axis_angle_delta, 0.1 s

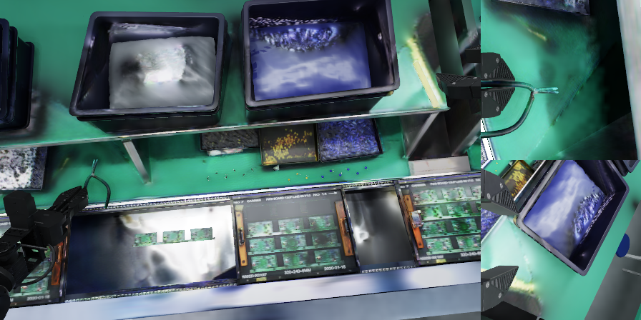R 522 -368 525, 62 30 -72, 54 -83 12, 68. L 464 439 173, 71 -17 -69, -24 -97 -1, 8. Camera 217 40 997, 34 -3 -94, -10 -100 0

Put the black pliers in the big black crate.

right position: 0.0 0.0 0.0; rotation: 0.80 -0.53 -0.29 0.1; gripper: 6.8
left position: -2.3 -2.4 6.1; rotation: -0.14 0.09 -0.99 13.2; gripper: 0.0
